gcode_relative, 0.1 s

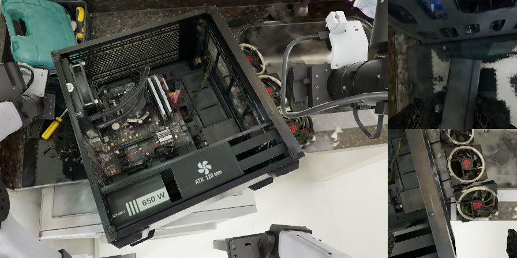R 271 -273 317, 48 -1 -88, -1 -100 0, 94. L 463 327 19, 56 13 -82, -11 -97 -22, 46. Camera 54 -1 725, 37 -11 -92, -14 -99 7

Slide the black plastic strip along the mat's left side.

T2 G91 G1 X0.0 Y1.8 Z0.1 A0.9 B-0.4 C1.7 S38.4
